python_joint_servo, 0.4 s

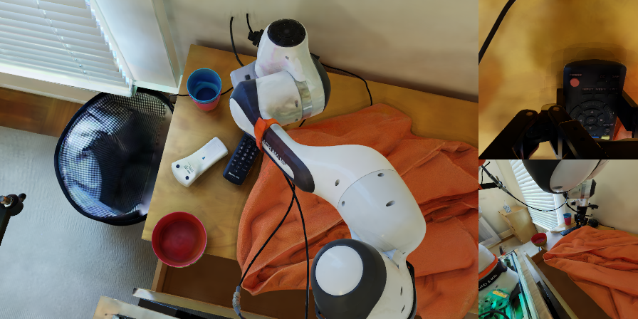R joints -46 65 64 -99 -59 111 -131, 603 70 22, -16 2 -99, -20 -98 2, 51. Camera 196 6 1338, 22 7 -97, 30 -95 0
arm.servo_j([-0.811, 1.131, 1.124, -1.734, -1.036, 1.944, -2.284])
arm.gripper.move(0.051)

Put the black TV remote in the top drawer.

arm.servo_j([-0.932, 0.918, 1.213, -1.924, -0.883, 1.773, -2.122])
arm.gripper.move(0.011)
